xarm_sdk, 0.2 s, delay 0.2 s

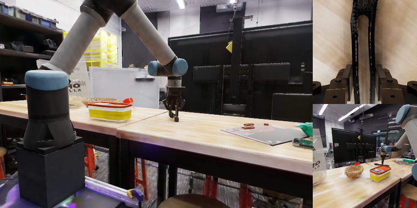R 594 -201 24, 0 0 -100, -55 84 0, 23. Camera -383 -571 211, 89 44 -12, 44 -90 1
arm.set_servo_cartesian([593.6, -200.9, 24.1, 179.9, 0.1, -146.6])
arm.set_gripper_position(225)

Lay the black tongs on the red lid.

arm.set_servo_cartesian([591.9, -198.2, 51.8, 179.9, 0.1, -146.7])
arm.set_gripper_position(0)
